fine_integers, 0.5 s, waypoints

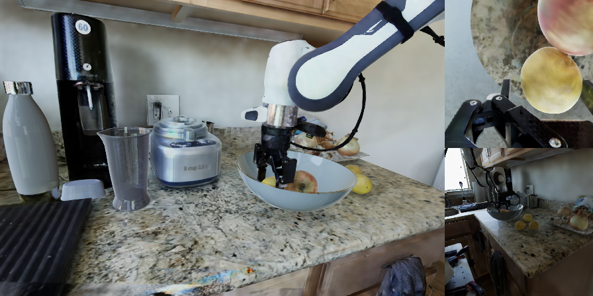R 503 331 44, 0 0 -100, -100 1 0, 77. Camera 79 658 307, 87 -38 -30, -39 -92 6
50313,33077,4355,22145,-22272,2,7707

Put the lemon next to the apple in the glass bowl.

50678,25587,12539,22559,-22004,128,8776
